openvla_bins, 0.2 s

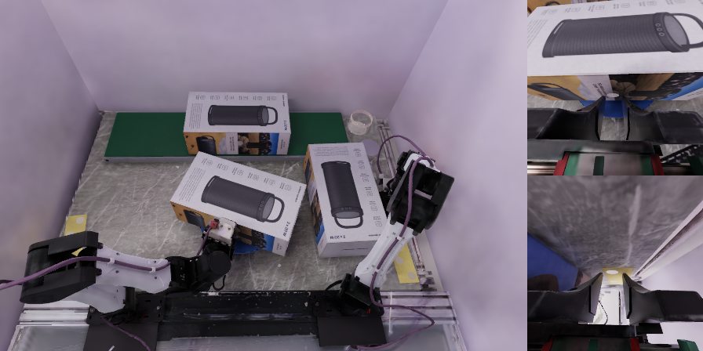R 418 167 1039, -3 75 66, 100 -1 6, 42. L -107 170 922, 28 -59 75, 94 32 -10, 35. Camera 956, 5 -55 -83

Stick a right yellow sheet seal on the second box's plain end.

128 127 128 128 128 128 88 128 128 128 129 128 128 107
